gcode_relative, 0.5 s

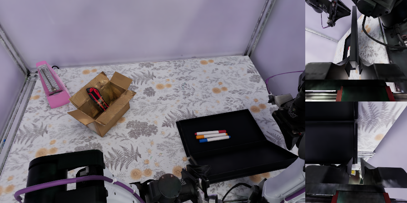R 169 -468 118, -12 -3 -99, 11 -99 2, 29. L 116 -187 85, 26 -95 -16, -65 -5 -76, 21. Camera -105 -3 718, 63 -5 -77, -9 -100 -1

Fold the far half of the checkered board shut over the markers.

T1 G91 G1 X4.1 Y-1.9 Z57.5 A0.1 B-10.3 C-6.1 S29.9
T2 G91 G1 X3.9 Y0.0 Z6.3 A-0.4 B4.6 C0.1 S9.2
